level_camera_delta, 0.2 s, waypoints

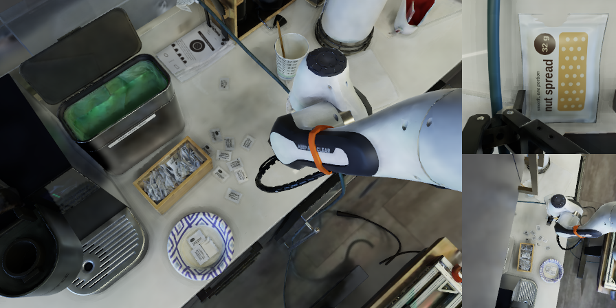R 149 832 357, -1 100 0, -88 -1 -47, 88. Camera 837, -2 93 36, 100 2 0

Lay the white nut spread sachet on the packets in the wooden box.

R508504499499501498501
